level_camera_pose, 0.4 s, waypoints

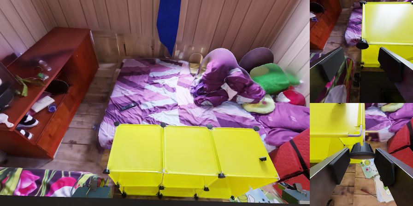R 709 878 177, 3 78 63, 100 0 -4, 39. L -262 830 191, 0 66 75, 100 0 0, 59. Base. Camera 887, 1 76 66, 100 -2 0
R677720294503578563600500496039 L434707298500566575600500500059 B500500500

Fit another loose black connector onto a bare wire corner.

R677720295503578563600500496033
